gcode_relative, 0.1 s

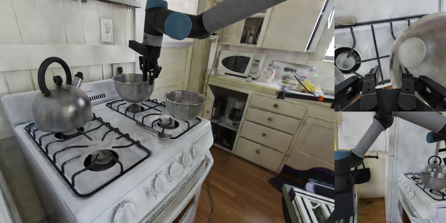R 747 -272 161, 18 -13 -97, 88 -43 22, 36. Camera 406 381 340, 31 -86 -41, -93 -37 6

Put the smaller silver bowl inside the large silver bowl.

G91 G1 X-2.5 Y1.4 Z5.2 A0.0 B0.0 C0.0 S36.4
